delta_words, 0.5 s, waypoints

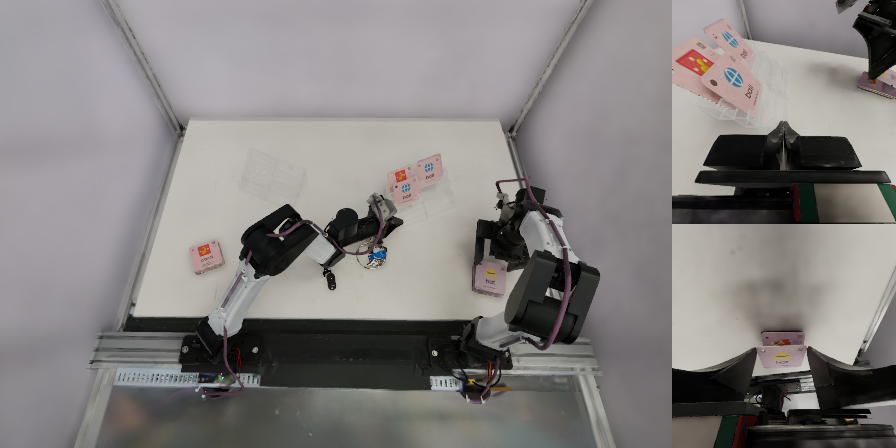R 408 893 397, 2 99 17, 98 1 -20, 78. L 174 900 530, 91 7 41, 41 2 -91, 0. Camera 941, -1 87 50, 100 1 0

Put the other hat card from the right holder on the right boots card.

R right 0 tipaway 0 open 13 L left 3 down 17 near 2 tipnear 3 tipleft 2
